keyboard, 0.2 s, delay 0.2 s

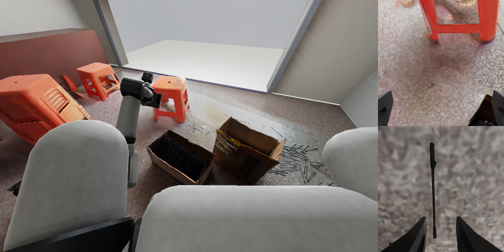R 481 732 35, 1 100 -1, 51 0 86, 26. L -210 345 534, -11 66 74, 98 21 -4, 89. Base. Camera 774, 0 71 71, 100 0 0

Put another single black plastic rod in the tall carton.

R> f6 w1 x3 L> x1
